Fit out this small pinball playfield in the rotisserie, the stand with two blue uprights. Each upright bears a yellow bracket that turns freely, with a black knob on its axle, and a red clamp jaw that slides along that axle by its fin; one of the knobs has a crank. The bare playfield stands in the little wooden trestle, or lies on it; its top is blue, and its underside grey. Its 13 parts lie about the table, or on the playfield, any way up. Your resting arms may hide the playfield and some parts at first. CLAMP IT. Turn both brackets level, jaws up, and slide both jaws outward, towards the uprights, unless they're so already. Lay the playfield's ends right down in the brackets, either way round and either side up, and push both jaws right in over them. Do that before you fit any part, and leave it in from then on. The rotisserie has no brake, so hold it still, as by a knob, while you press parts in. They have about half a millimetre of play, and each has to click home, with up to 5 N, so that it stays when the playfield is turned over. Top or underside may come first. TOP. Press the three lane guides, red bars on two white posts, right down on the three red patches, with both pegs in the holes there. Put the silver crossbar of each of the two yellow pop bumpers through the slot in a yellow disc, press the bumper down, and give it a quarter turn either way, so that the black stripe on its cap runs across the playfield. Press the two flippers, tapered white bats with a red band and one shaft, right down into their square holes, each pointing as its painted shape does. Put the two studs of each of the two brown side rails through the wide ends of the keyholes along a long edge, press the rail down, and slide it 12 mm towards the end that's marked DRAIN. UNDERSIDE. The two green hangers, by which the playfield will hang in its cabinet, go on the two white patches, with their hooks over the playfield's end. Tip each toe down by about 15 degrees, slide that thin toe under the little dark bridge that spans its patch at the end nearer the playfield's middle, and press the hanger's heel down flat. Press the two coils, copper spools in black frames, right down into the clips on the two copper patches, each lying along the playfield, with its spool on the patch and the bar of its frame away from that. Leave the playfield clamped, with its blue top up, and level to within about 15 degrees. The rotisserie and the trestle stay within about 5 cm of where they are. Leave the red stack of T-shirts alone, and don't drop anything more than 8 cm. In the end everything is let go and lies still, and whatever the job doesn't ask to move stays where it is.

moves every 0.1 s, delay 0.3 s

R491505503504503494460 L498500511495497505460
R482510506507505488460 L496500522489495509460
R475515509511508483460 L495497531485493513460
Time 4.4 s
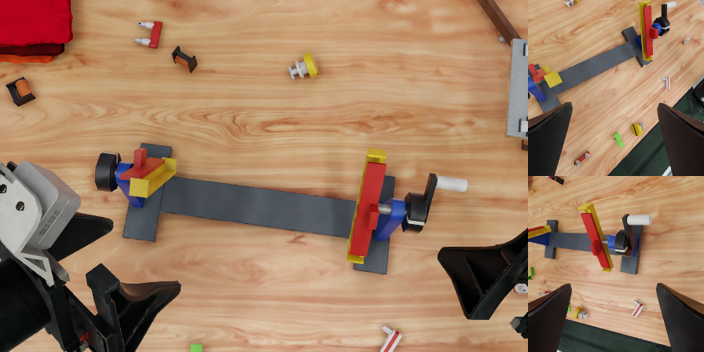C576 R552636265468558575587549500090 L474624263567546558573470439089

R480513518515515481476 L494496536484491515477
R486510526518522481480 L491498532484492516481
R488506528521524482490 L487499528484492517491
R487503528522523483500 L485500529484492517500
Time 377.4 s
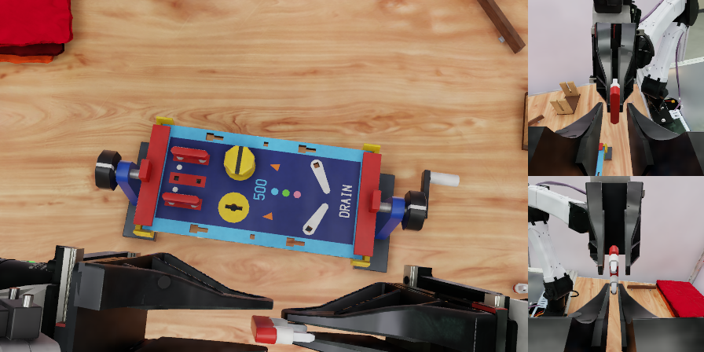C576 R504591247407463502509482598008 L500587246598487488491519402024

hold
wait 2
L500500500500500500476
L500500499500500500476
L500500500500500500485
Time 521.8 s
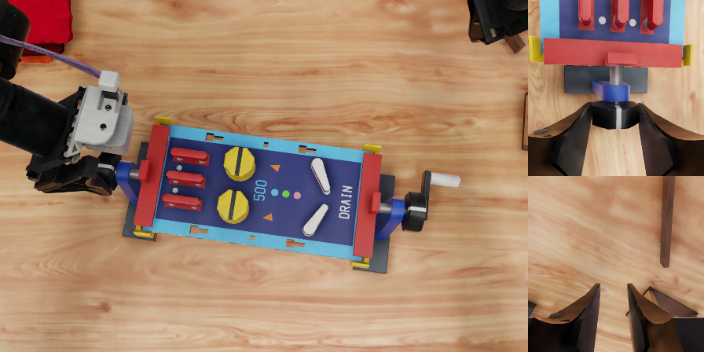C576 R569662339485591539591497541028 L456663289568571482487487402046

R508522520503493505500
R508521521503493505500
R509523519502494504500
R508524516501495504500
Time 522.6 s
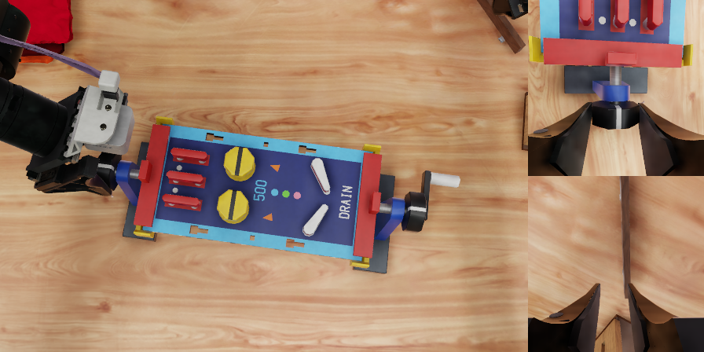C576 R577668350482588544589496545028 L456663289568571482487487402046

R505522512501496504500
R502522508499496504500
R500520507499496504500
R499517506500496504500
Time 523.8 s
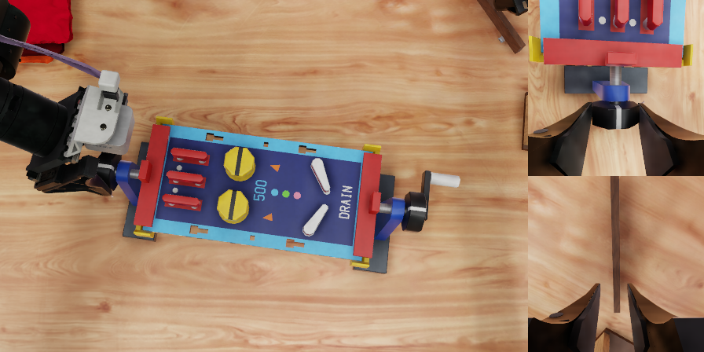C576 R579673354477587544588499548028 L456663289568571482487487402046

hold
hold
R499500498
hold
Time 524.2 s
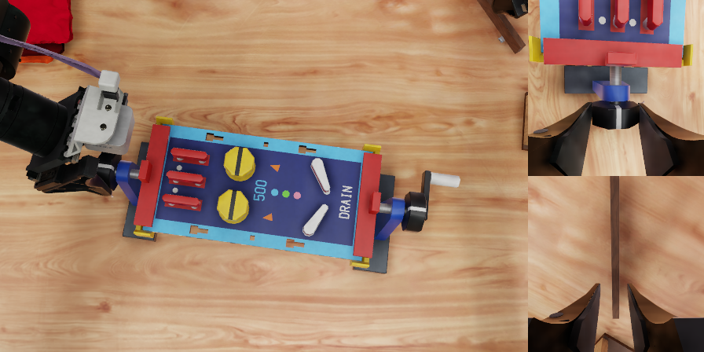C576 R579673354476586544587500548028 L456663289568571482487487402046

hold
R500498499
R500496500
R501496500
R501503502
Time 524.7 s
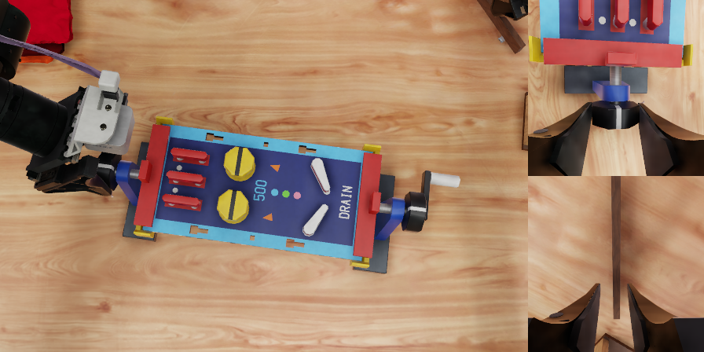C576 R579674354476587544587500548028 L456663289568571482487487402046

R501509504
R501511504
R500515504
R500518503
R500519503
R500517503
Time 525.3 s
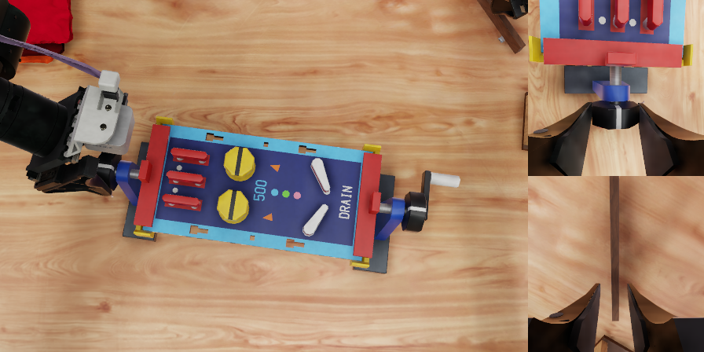C576 R579675355476586545587499548028 L456663289568571482487487402046

R501518503
R500519502
R500521502
R500519501
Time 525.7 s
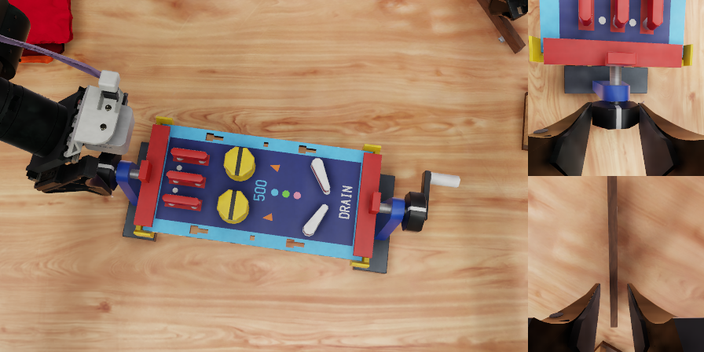C576 R579677355476586545587499548028 L456663289568571482487487402046

R500517501
R500514500
R500512500
R500512499
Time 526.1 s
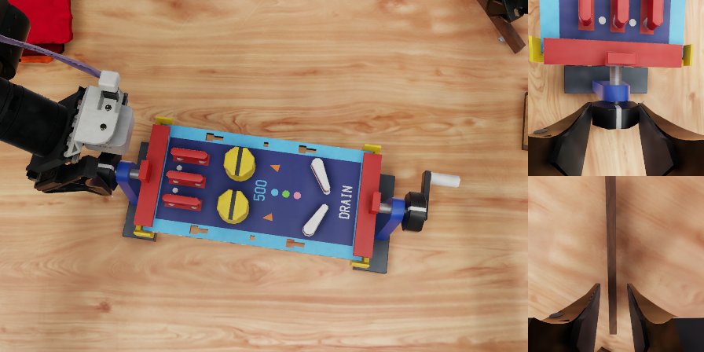C576 R580679356476586545587499548028 L456663289568571482487487402046

R500511499
R500511499
R500508499
R500504500
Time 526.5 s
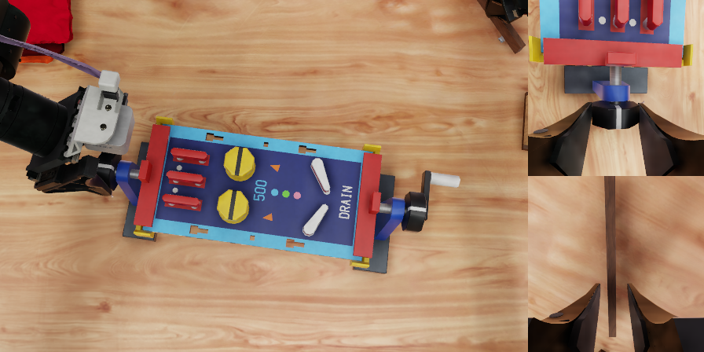C576 R580680356476586545587499549028 L456663289568571482487487402046

hold
R500497501
R500497501
R500497501
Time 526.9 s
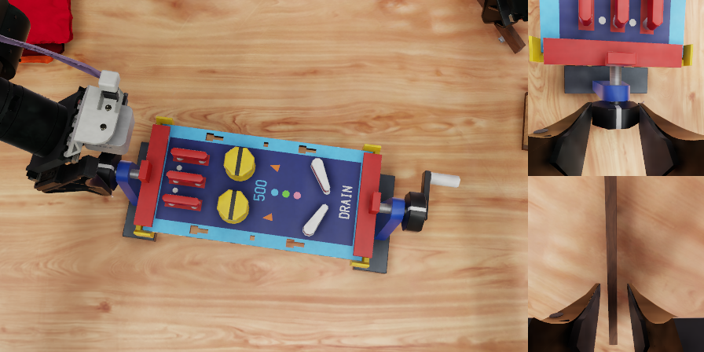C576 R580683356476587544587500548028 L456663289568571482487487402046

R500497501
R500497501
R500497501
R500497501
R499497501
R499497501500500500472
R499498501500500500472
R500497501500500500481
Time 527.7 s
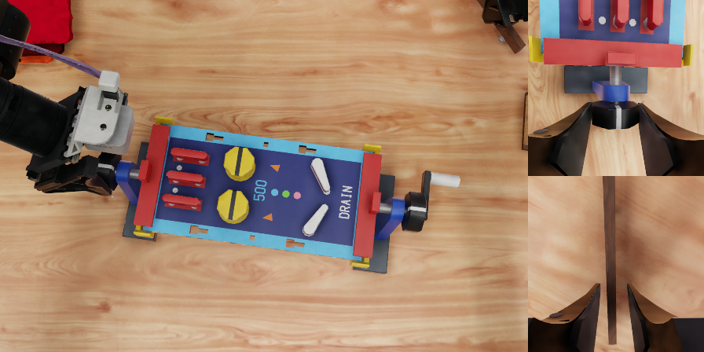C576 R580683356476587544588500548028 L456663289568571482487487402046

R500499499500500500492
R500501498499500500492
R500502498499500500492
R500502498
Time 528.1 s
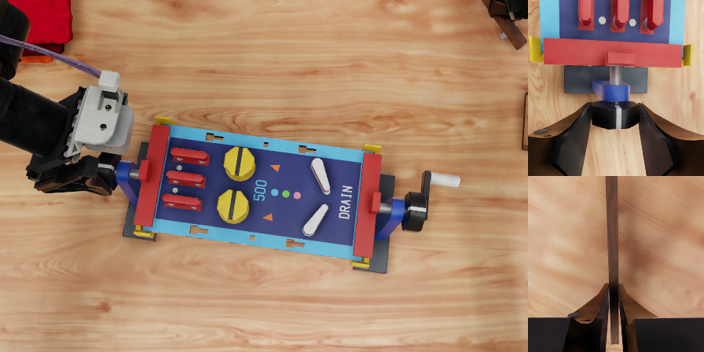C576 R580682356477586544588499548009 L456663289568571482487487402046

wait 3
R500487499
R500474499
R489461492501496500492
R479453485502493500492
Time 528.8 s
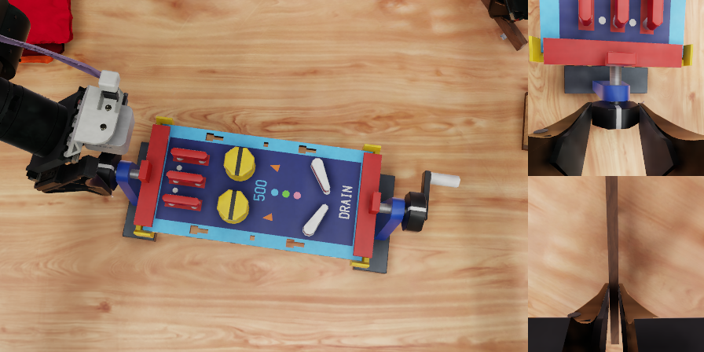C576 R580682356477587544588499548009 L456663289568571482487487402046

R468460474500489500492
R461456470501487500492
R460453472504485500492
R472460480505488500492
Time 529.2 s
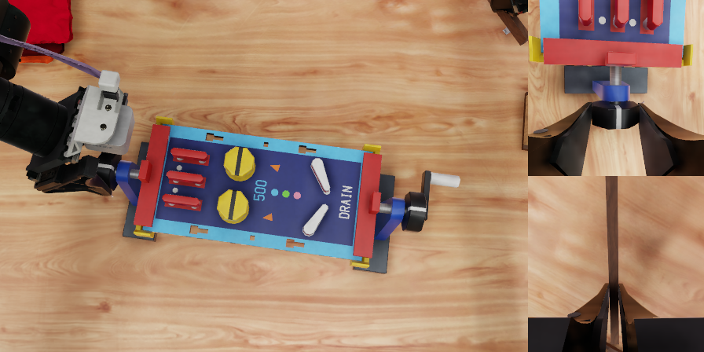C576 R574675352475588540586501552009 L456663289568571482487487402046

R473464480505488501492
R472468478505487501492
R467469473504486501492
R471469480505487502492
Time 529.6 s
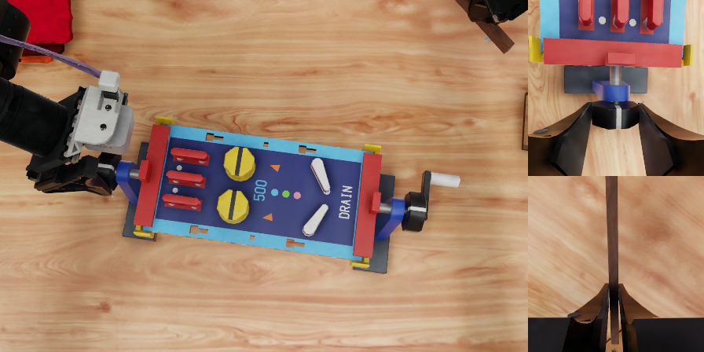C576 R565667346472588539580499560009 L456663289568571482487487402046

R468464482506486502492
R469464479506486503492
R466466472504485502492
R471471475503487502492
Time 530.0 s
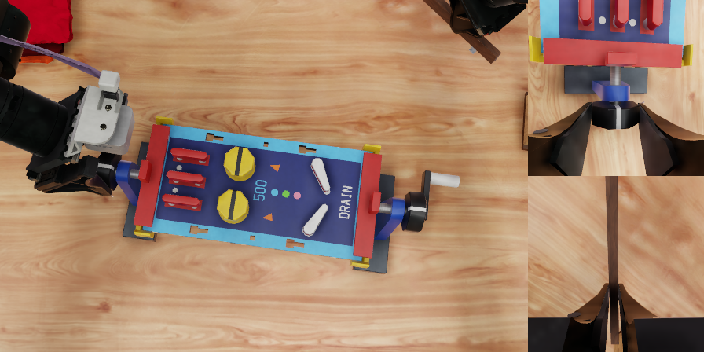C576 R557662340469588537574498567009 L456663289568571482487487402046

R468469475504487503492
R468471474503486503492
R466472470502485502492
R471474475503487503492
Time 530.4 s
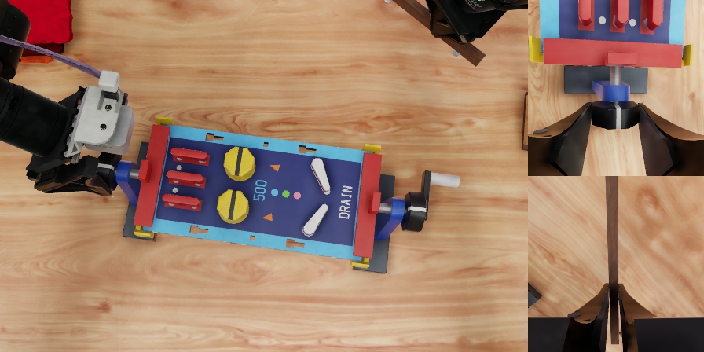C576 R547656334465587534566497575009 L456663289568571482487487402046

R469475473503487503492
R469476471503486503492
R466476468503485503492
R470479473503487503492
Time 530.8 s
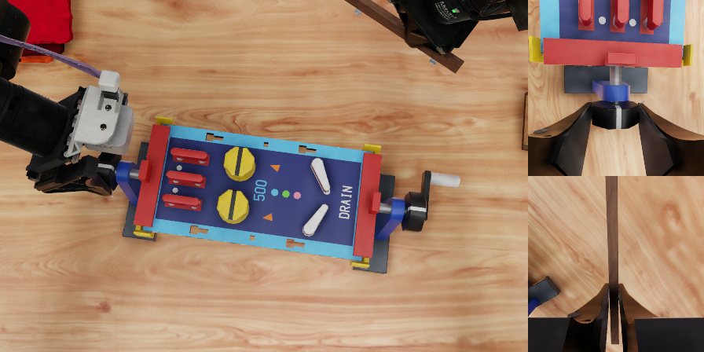C576 R538652328462587531558497581009 L456663289568571482487487402046

R469480472503486503492
R469481472503486503492
R466482468502485503492
R471483472502487503492
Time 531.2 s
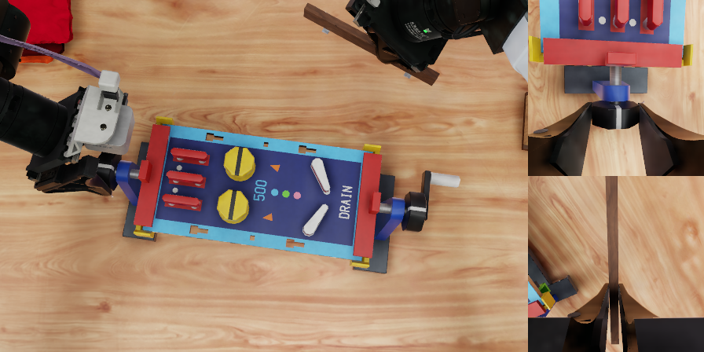C576 R530649322459587528550496587009 L456663289568571482487487402046

R470481471502486503492
R471481471503486503492
R466481468503485503492
R472481472503487504492
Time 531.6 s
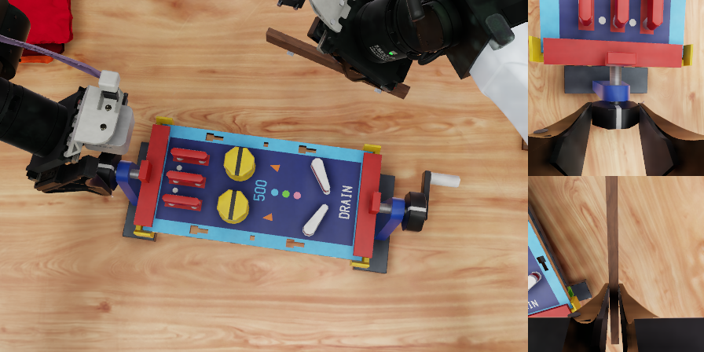C576 R520647315456587523540496592009 L456663289568571482487487402046

R471481471503487504492
R472482472502487503492
R470483470502486503492
R475484474502488503492
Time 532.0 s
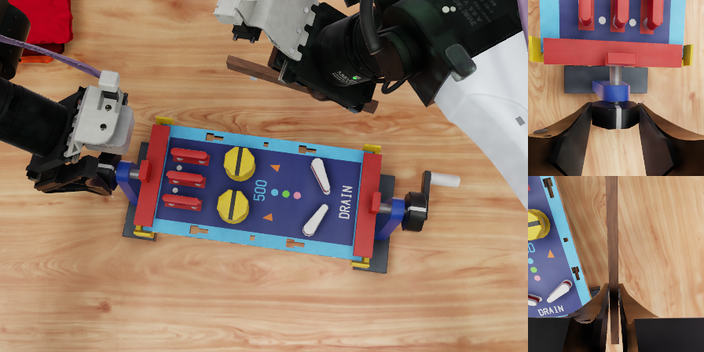C576 R510645308453586519529495596009 L456663289568571482487487402046

R480491481503490504492
R487496489503492504492
R490501491503493504492
R491501493503494505492
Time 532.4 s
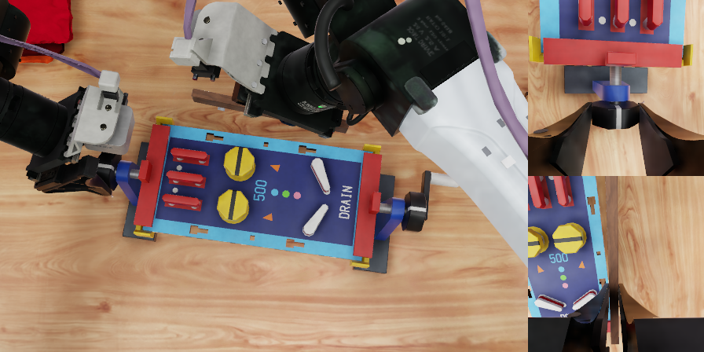C576 R502645300452587514519495598009 L456663289568571482487487402046

R491500495503494505492
R492497497503495505492
R493495499503496505492
R494497499502496504492
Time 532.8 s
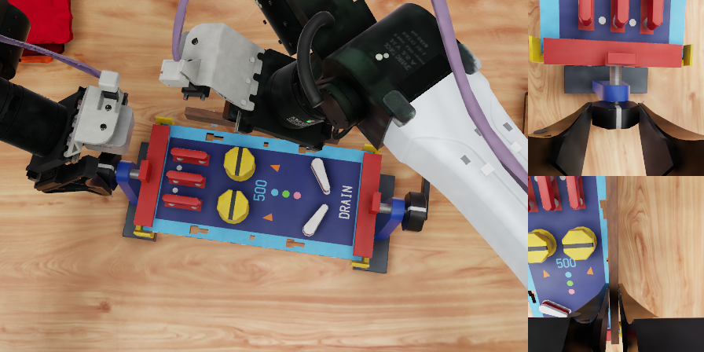C576 R501650298453588511517497598009 L456663289568571482487487402046

R495500498501496503492
R495502498500496503492
R495503498500496503492
R495503498500496503492
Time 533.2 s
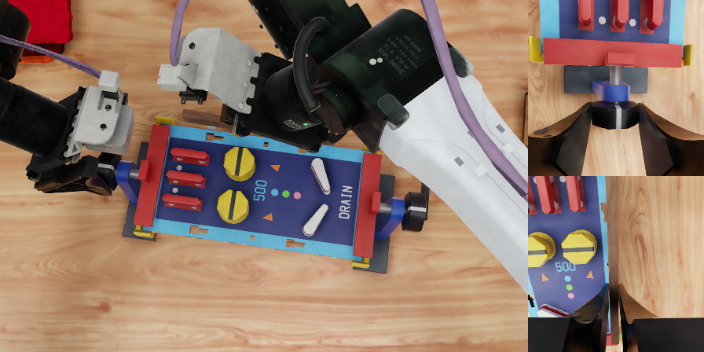C576 R501650299453587512517496598009 L456663289568571482487487402046

R495503497500496503492
R495503497500496503492
R495503497500496503492
R495501498500496502492
R496498499501497502492
R497497500
R498497500
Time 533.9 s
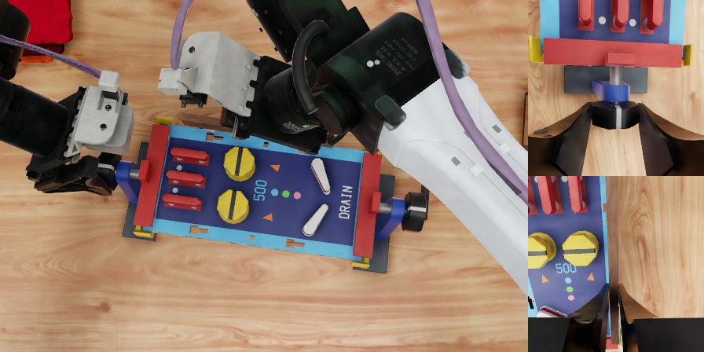C576 R500651298451587510515497599009 L456663289568571482487487402046

R500498500
hold
hold
hold
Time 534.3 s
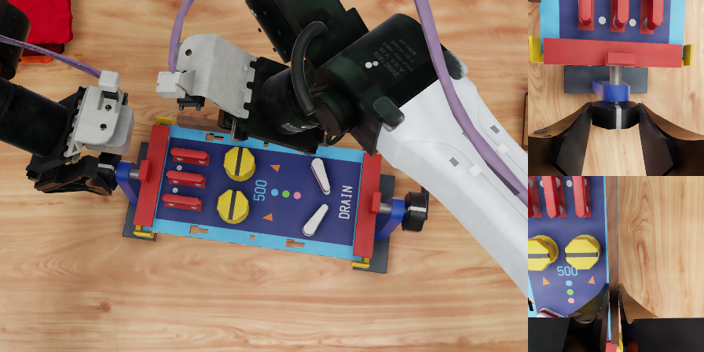C576 R499651298450586510513496599009 L456663289568571482487487402046

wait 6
R501501499
R502503499499501499492
R502505498
R501505499498501499492
R501505499
R501503500
R500503500
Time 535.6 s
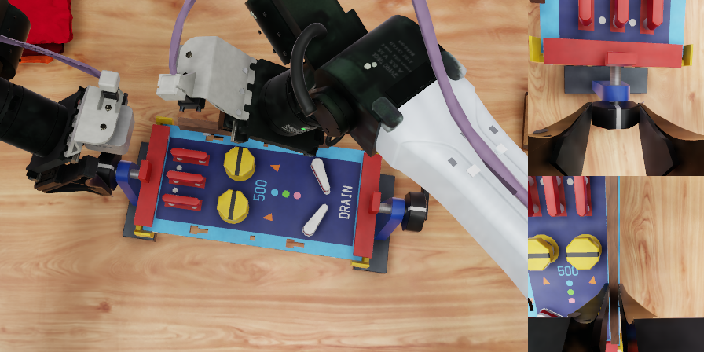C576 R499652298451587509513497599009 L456663289568571482487487402046

R500503500
R501503500
R501503500
R501503500
R500503500
R500503500
R500503500
R501503500
R501503500
R501503500
R500504500
R500506500
R500507500499500499492
R500508500499500498492
R500508500
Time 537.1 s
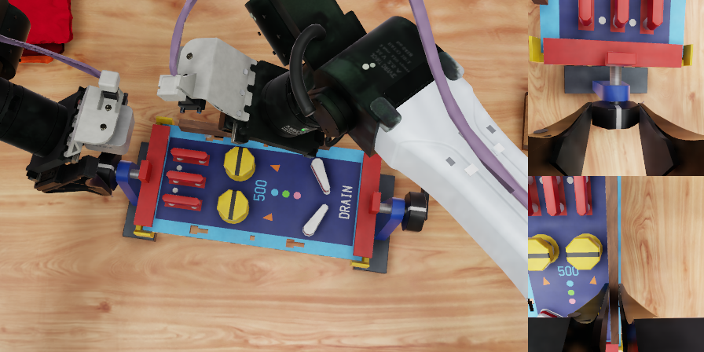C576 R499653298451587508514498599009 L456663289568571482487487402046

R500509500498500498492
R500508500
R500509500498500498492
R501505500
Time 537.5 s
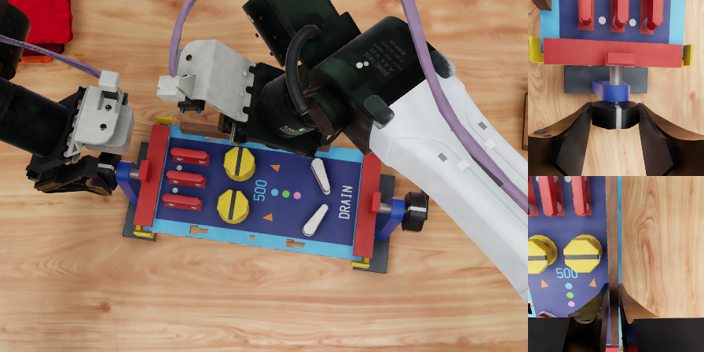C576 R499655298452588507514500599009 L456663289568571482487487402046

R501502500
hold
hold
hold
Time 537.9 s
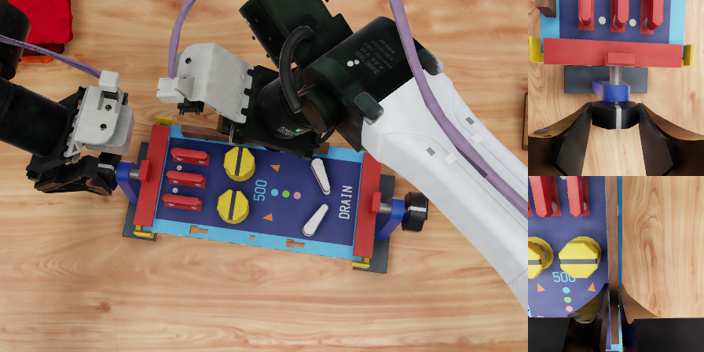C576 R499657298453588506514501599009 L456663289568571482487487402046

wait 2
R501501499
R502504498
R503506498499500498492
R504509497
R505511497499500497492
R506514496499500497492
R507516495498501496492
R508518494498501495492
R508517495498501495492
R508516495498501496492
R508515494498501496492
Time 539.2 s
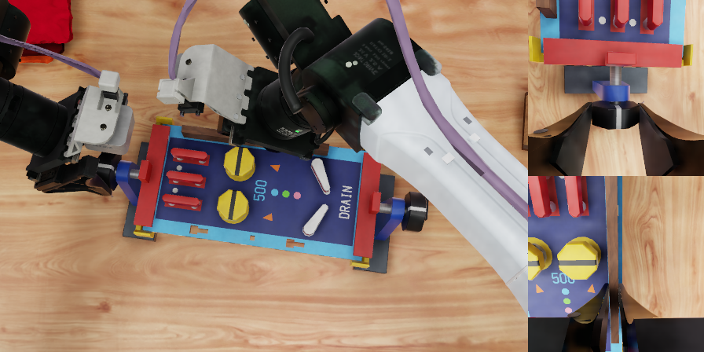C576 R499658298453588506514501599009 L456663289568571482487487402046

R508515494498501496492
R508515495498501495492
R508515495498501495492
R508515495497501495492
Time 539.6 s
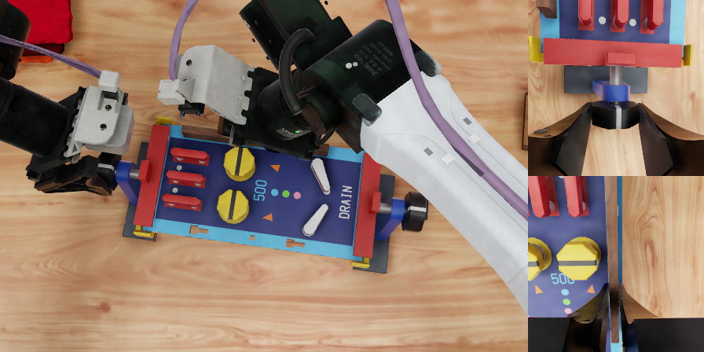C576 R499658298453588506514501599009 L456663289568571482487487402046

R508515495497501495492
R508514495497501495492
R508513494497501495492
R507512494497501495492
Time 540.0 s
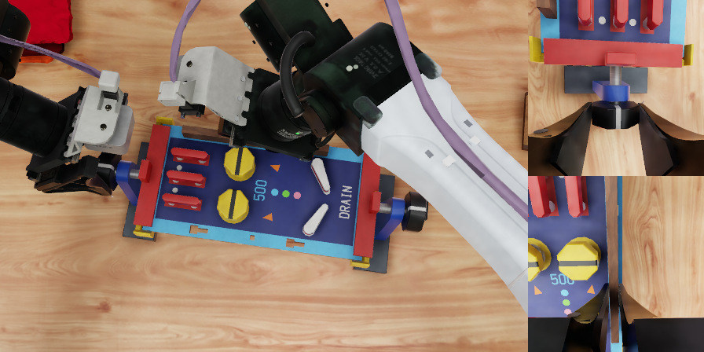C576 R499659298453588506514500599009 L456663289568571482487487402046

R507512494497501496492
R507511494497501496492
R507511494497501496492
R506507495497500496492 L500500501500500500460
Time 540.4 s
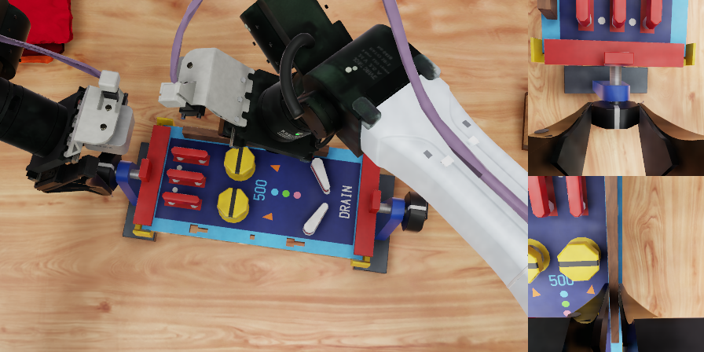C576 R500660298453588506514500599009 L456663289568571481487487402045

R506506495497500496492 L500500501500500500460
R506506495497500496492 L500500501500500500460
R506506495497500497492
R505506495497500497492
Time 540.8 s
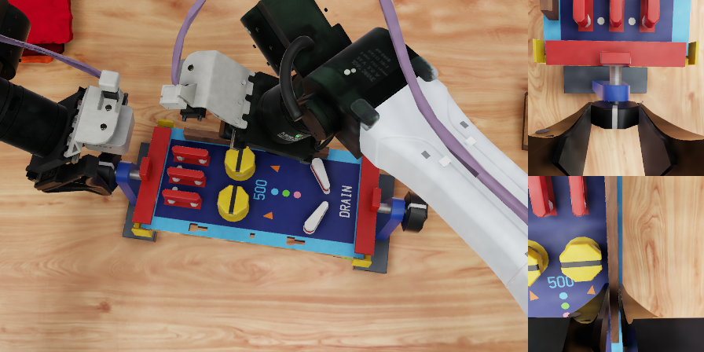C576 R500660297453588506514500599009 L456663289568571481487486402044

R505506496497500497492
R505506495497500497492
R505506495497500497492
R505506495497500497492
R505506496498500497492
R505505496498500497492
R505505496498500497492
R505505496498500497492
R505505496498500497492
R505505496498500497492
R504505496498500497492
R504505496498500497492
R505505496498500497492
R505505496498500497492
R505506498495500497492
R506507500493501497492
R506508502491501497492
R505509503490501498492
R505509504491501499492
R505509506493501500492
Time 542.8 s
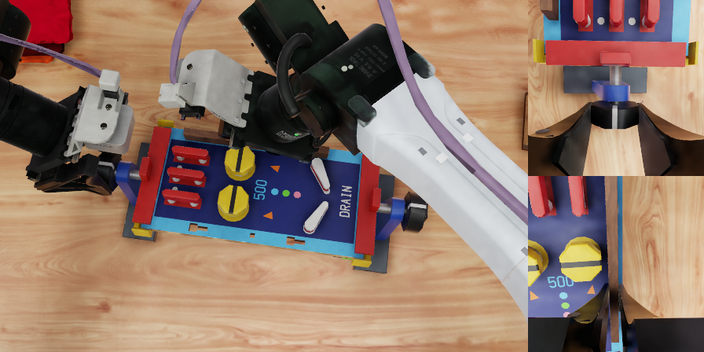C576 R500660297455589504514503599009 L456663289568571481487486402044

R505509507496501500492
R505509507
R505509508
R505509508499501499492
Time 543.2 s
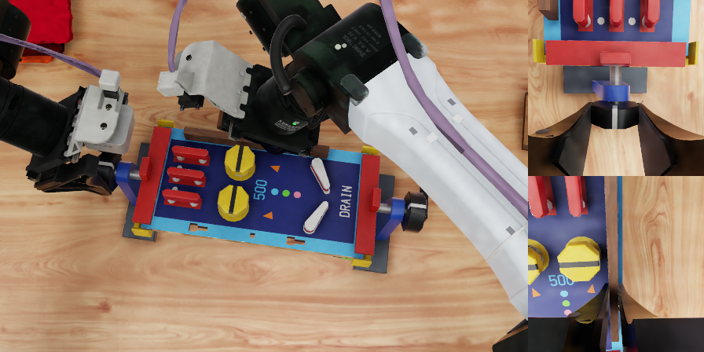C576 R500661298455589499514509599009 L456663289568571481487486402044

R505509508
R505509508
R505509508
R505509508
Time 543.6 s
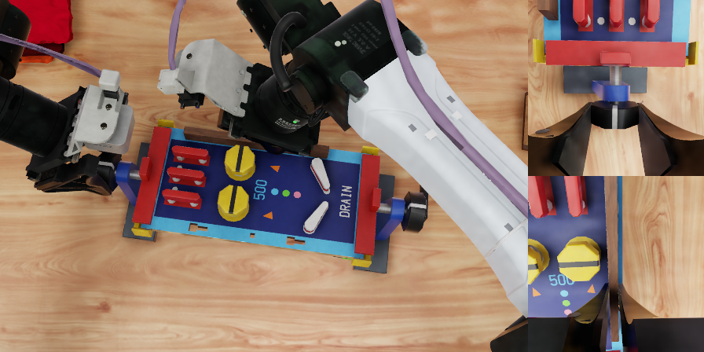C576 R500661298455589498514509599009 L456663289568571481487486402044

R505509508
R505509508
R505509508
R505509508
R506509508
R505509508
R505509508
R506509508
R505509508
R508509505497501498492
R511509502494501497492
R514509499491501495492
R517510495489501494492
R522510495491502493492
R526510494492502492492
R531510493493503490492
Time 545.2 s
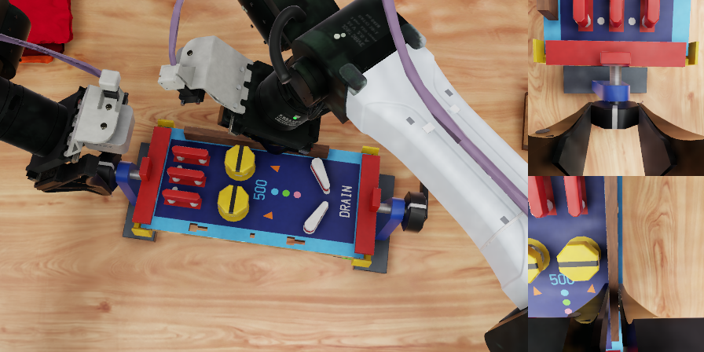C576 R500661298455589494514514598009 L456663289568571481487486402044

R534510493493503489492
R533510493493503489492
R532510492493503489492
R531510492493503489492
